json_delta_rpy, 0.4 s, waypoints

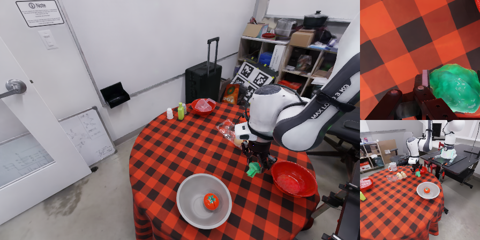R 456 -35 91, -14 0 -99, -98 17 14, 53. Camera 365 443 674, 58 -51 -63, -69 -73 -5

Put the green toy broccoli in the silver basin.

{"arm": {"position": {"x": 50.2, "y": 163.4, "z": 29.5}, "rotation": {"roll": 0.1, "pitch": -4.6, "yaw": -0.6}, "grip": 0.15}}
